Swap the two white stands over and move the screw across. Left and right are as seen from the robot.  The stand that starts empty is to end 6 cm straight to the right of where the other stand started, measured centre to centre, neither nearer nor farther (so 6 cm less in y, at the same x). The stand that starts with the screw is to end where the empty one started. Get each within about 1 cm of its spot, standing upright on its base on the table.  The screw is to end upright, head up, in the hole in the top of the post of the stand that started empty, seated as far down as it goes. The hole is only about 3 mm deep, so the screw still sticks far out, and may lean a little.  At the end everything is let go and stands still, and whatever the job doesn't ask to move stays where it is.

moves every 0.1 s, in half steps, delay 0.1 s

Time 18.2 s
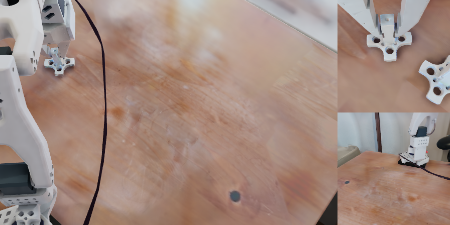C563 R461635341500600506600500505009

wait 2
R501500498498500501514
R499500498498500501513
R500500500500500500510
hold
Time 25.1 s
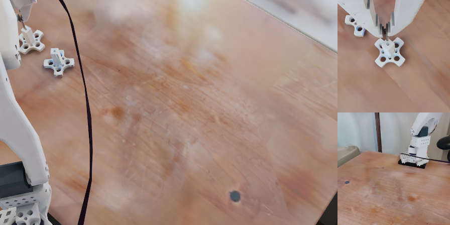C563 R449624348496598520598500520003

R534486475502514501500
R533494479500512500500
R528496483502510499500
R527500485502510501500
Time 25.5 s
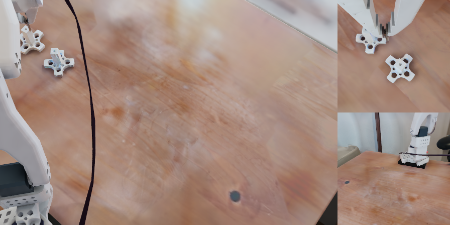C563 R453621344497598521599500516003

R525500486500510500500
R520500490500508500500
R519500492502508499500
R517504495502508499500
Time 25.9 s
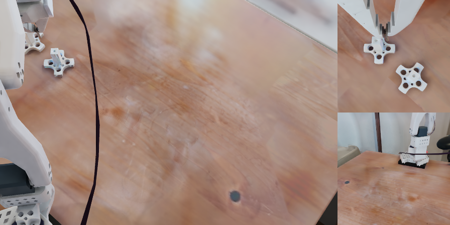C563 R457621341498598521599500511003

R513508496500506500500
R514508498500506500500
R512506498502506499500
R510502499
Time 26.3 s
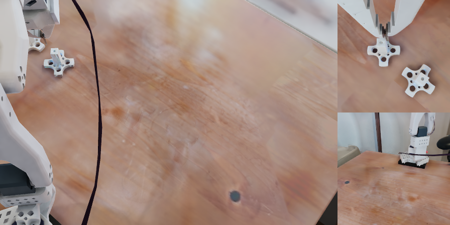C563 R458623341498598521600500509003

R508498500
R507498502
R507498502
R506500500
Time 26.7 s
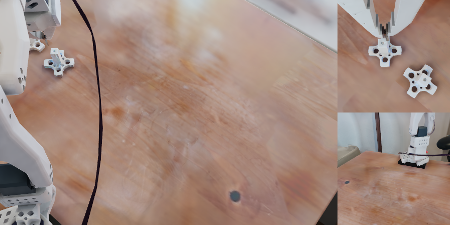C563 R459623340498598522600500508003

R506500500
R504500501
hold
hold
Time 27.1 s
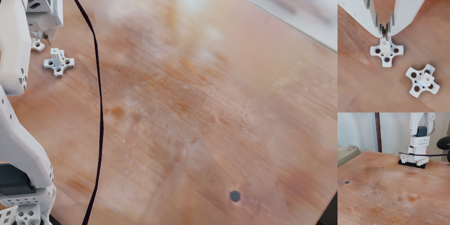C563 R459623340498598522600500507003

hold
R502504499498500501500
R502508499
R502510499498502501500
R503510497
R503510497496502499500
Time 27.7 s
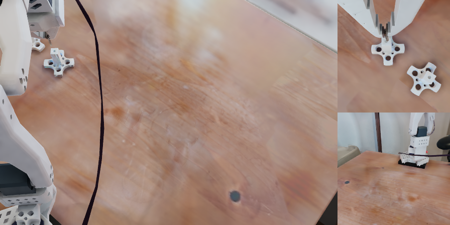C563 R460624341498597523600500507003

R503510497
R501508498
R499506498
R501504498
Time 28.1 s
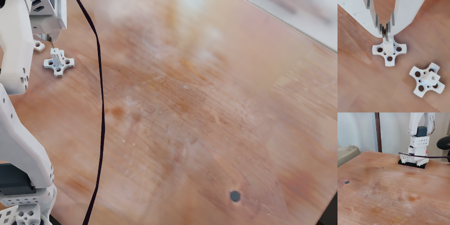C563 R460625341499598522600500506003

R501504498
hold
R499504498
R500504500
R500504500
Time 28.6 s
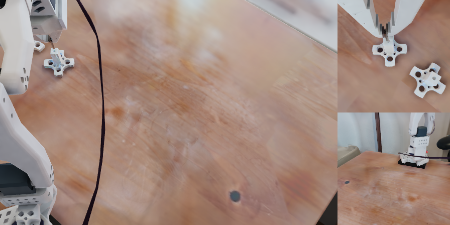C563 R460625340499598521600500506003

hold
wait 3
R500504500
R500506500
R500506500
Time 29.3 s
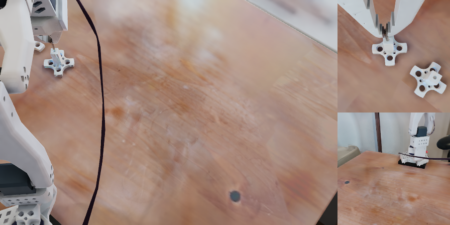C563 R460626341499598521600500506003

R500506500
R500506500498500501500
R499508498
R499506498
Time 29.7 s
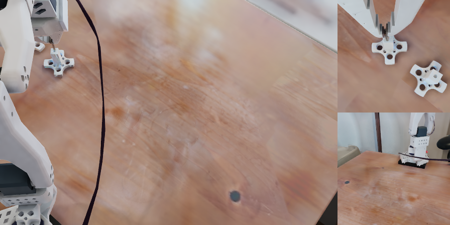C563 R460626341499598522600500506003

R499506498
R499506498
R499506498
R499504498
R499504498
R501504498
R499504498
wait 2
R500490500
R501476502502500499500
R501474502
R501474502
R499482504504500501500
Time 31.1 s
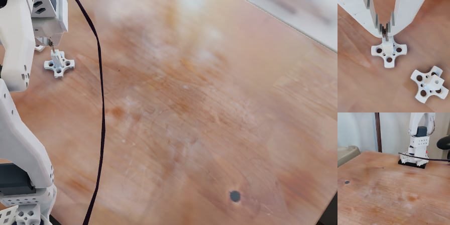C563 R460626339499599517600500506003

R499492504
R499494504
R499494504
R499494504504500501500
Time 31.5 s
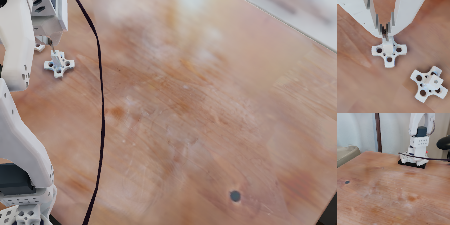C563 R460626340499598518600500506003

R499494504
R499492504
R499492504
R499492504
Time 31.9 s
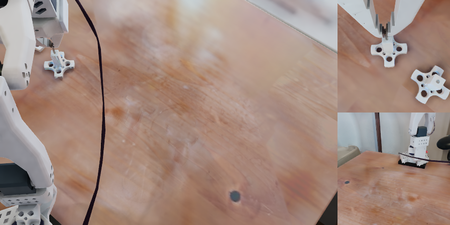C563 R460627340499599517600500506003

R499490504
R499490504
R499490504
R499490504
R499492502
R501494502
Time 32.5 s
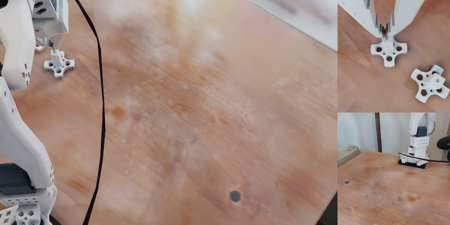C563 R460627340499598517600500506003

R501494502
R501496502
hold
hold
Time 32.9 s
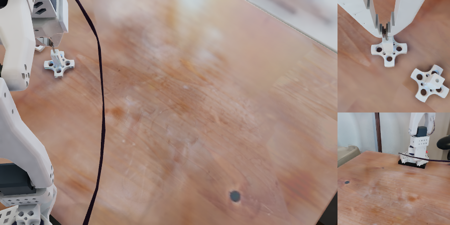C563 R460627340499598518600500506003

hold
R500502500
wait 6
R500504500498500501500
R499506498
R499506498
R499506498496500499500
hold
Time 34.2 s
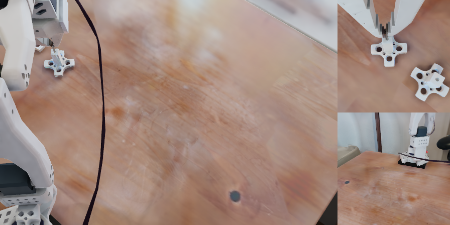C563 R460627340499598519600500506003

hold
R499504498
R499504498
R499504498
R499504498
R501504498
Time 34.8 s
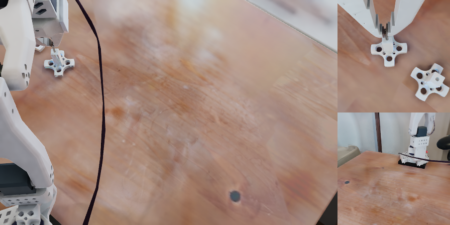C563 R460627340499598518600500506003

hold
hold
R500500500500500500514
R500500500500500500511
R500498500502500499507
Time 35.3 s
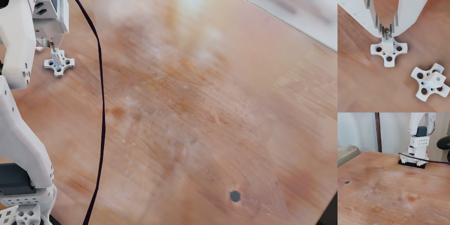C563 R460628340499599517600500506010

R499494502
R501496502
hold
R501480504503514503511
R504464505504528505511
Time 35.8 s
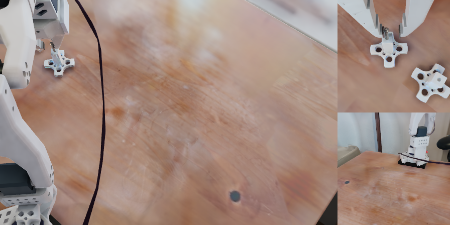C563 R460628340499599516600500504015

R491470513504530505507
R476478524502530508500
R467490529500530508500
R466498531502526508500
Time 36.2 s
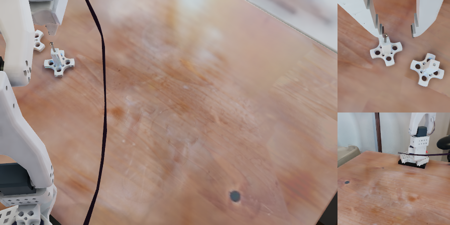C563 R459622343499598518597505478024

R475500520501514504500
R477502515499512504500
R478504517499516504500
R478506517501514504500
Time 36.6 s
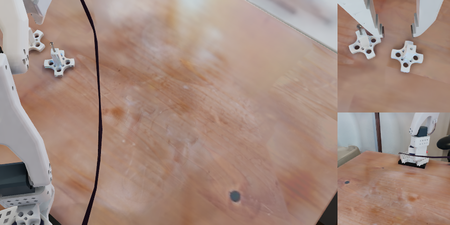C563 R455622348498598519592509463024

R483506512501510504500
R485508507501508502500
R487510506501510502500
R488510508501510504500
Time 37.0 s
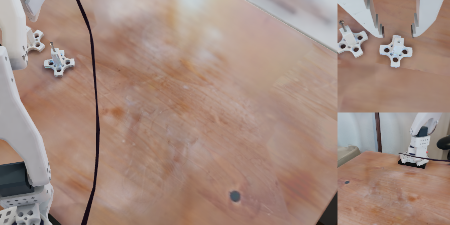C563 R453624350497598519588512454024

R488510508501510504500
R488510510501510504500
R490506507
R492502502
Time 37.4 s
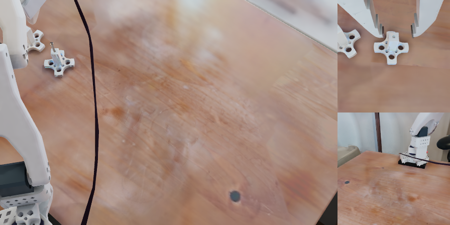C563 R452626351497598519584513447024

R492500500
R494500500
R494500500
R492500500
R494500500
hold
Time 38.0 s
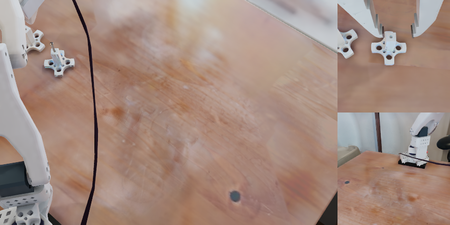C563 R451626352497598519584513447024

hold
hold
R498510494498498499500
R496522489
R498528488491498499500
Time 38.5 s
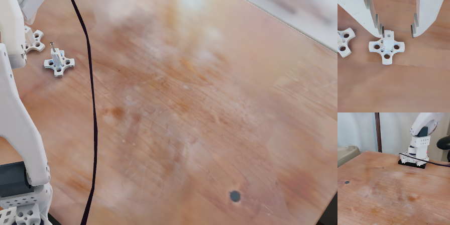C563 R451627351497598520584514448024

R500522494489498497500
R501522498491500499500
R499516496493500498500
R499512496493500498500
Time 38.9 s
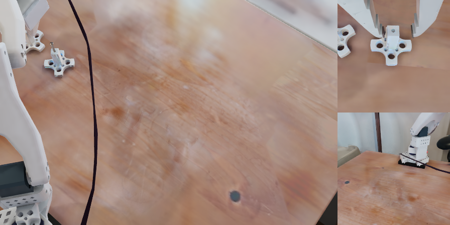C563 R451632350497599515584510447024

R500510500
R500514500
R500516500
R499510498
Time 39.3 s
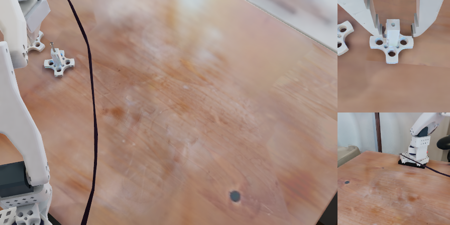C563 R451634350498599512585508447024

R500504500
hold
hold
hold
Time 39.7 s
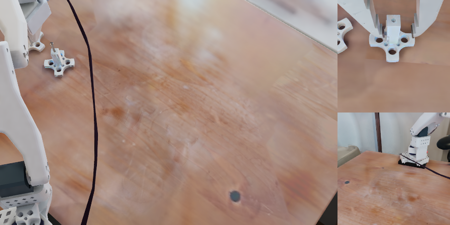C563 R451635350498599512585508447024

hold
R499502498500500500476
R500500500500500500476
R502500499500500500487
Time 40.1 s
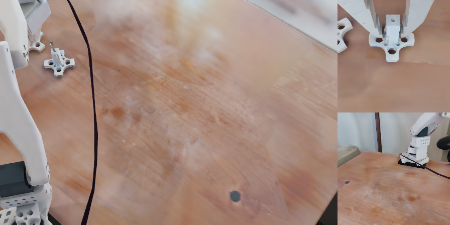C563 R451635350498599512585508447011

R499500498500500500492
R500500500500500500492
R501500502500500500492
R499474498504494501492
R501448496508490500492
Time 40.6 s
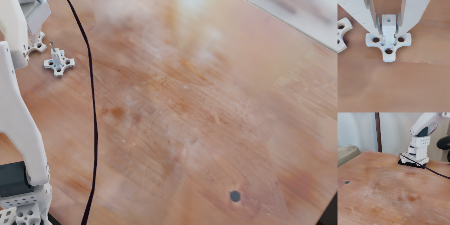C563 R451634351498599513585509447009

R511420496515488500492
R521408494516488499492
R542434479506500498492
R556466466491508497492
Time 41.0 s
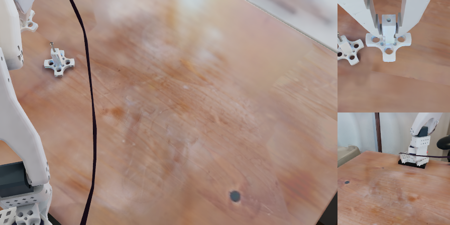C563 R452619349497598521589512456009

R560482463486510496492
R558490465491512497492
R564496462491514499492
R566498463493516498492
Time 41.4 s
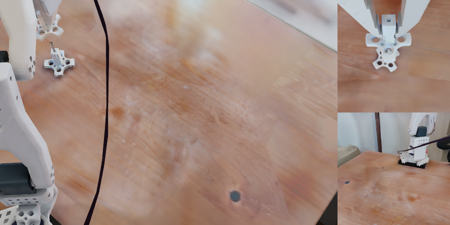C563 R463616342500599513586507450009

R566500463498520499492
R566500463499522498492
R565500461499522498492
R541500477502514499492
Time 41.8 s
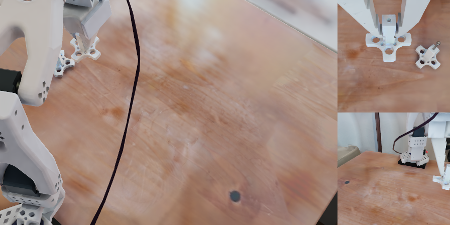C563 R476616334502600510579504439009

R541500477500516500492
R556502466499520498492
R565504461499526498492
R563506460499526498492
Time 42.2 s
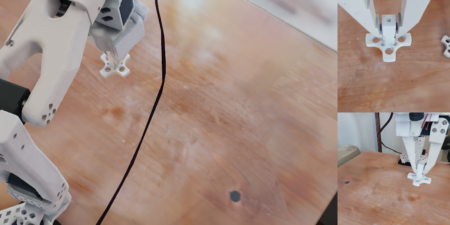C563 R486616328504600509571503430009

R565510459498526499492
R563510460498526501492
R563510460498526499492
R563512460499524498492
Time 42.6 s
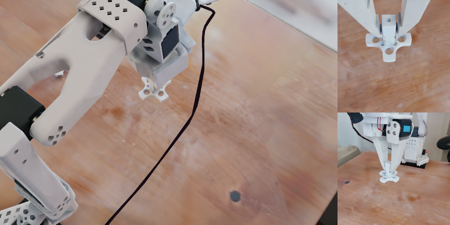C563 R498618320506600507558502419009

R565512461499524498492
R542508474499516498492
R540514475499514498492
R553522467499514498492
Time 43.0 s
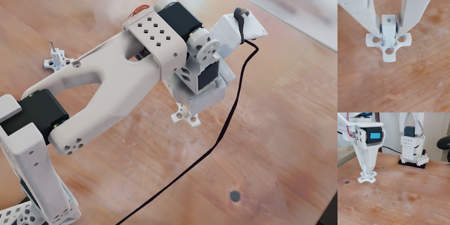C563 R508621314507600505547501412009

R557524462498518499492
R538516474500512500492
R525524480498504501492
R524532482
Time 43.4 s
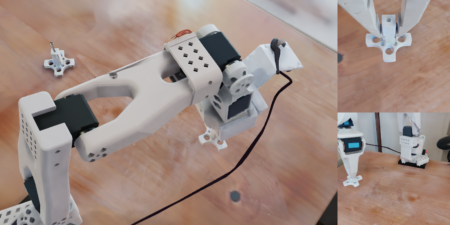C563 R516625309508600504540500408009

R519530481498504501492
R514526483
R512522486
R507512489
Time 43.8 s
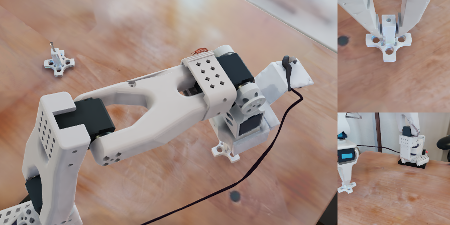C563 R521630307509599504540500408009

R503512491
R502516493499500502492
R500518494
R500516494498498501492
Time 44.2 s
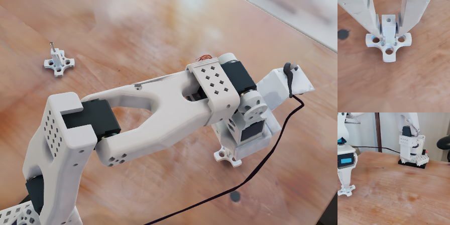C563 R521633307509600504540500408009

R500516494
R500514494
R500508494
R500504494
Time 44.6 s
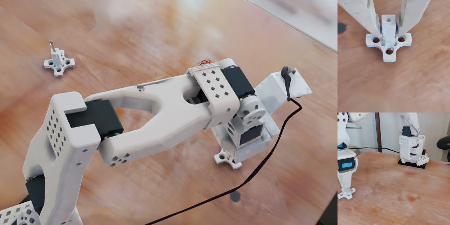C563 R521635307510599504541500409009

R500506492
R500506494
R500504494
R498504494
R498504494
R500504494
